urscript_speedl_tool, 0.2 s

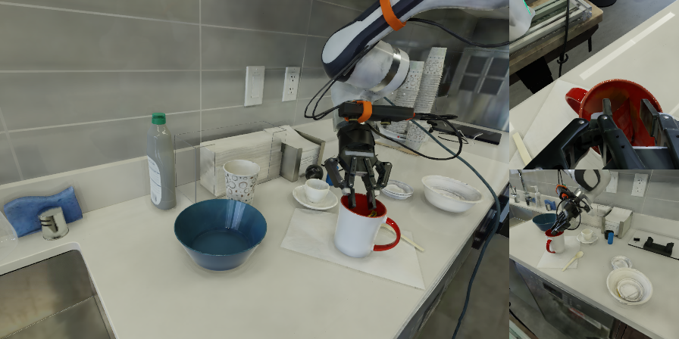R 237 280 464, 1 67 -74, -100 0 -1, 36. Camera 393, 3 43 90, 100 -8 0

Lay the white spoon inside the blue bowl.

speedl(in_tool([0.072, -0.036, -0.083, 0.05, -0.28, -0.17]), a=5)
rq_move(148)
